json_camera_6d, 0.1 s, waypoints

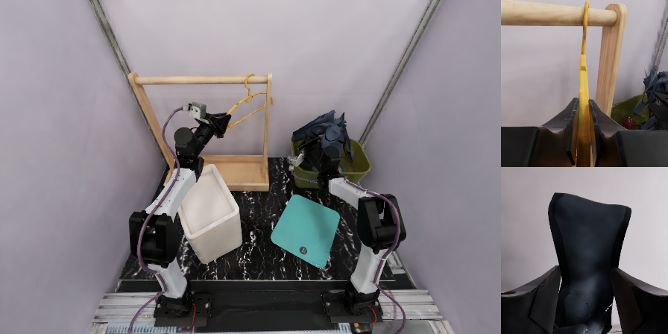R 259 -141 875, -41 -73 55, -27 -48 -83, 55. L -90 -192 720, 54 -82 20, 78 40 -47, 11. Camera 869, -1 -69 -73
{"right": {"position": [0.259, -0.141, 0.875], "rotation": [-0.874, 0.486, 0.000, -0.268, -0.481, -0.835], "gripper": 0.055}, "left": {"position": [-0.090, -0.192, 0.720], "rotation": [-0.307, -0.408, -0.860, 0.785, 0.403, -0.471], "gripper": 0.011}}

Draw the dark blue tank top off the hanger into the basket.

{"right": {"position": [0.245, -0.115, 0.890], "rotation": [-0.897, 0.442, -0.019, -0.286, -0.611, -0.738], "gripper": 0.038}, "left": {"position": [-0.091, -0.191, 0.721], "rotation": [-0.307, -0.411, -0.859, 0.780, 0.409, -0.474], "gripper": 0.000}}
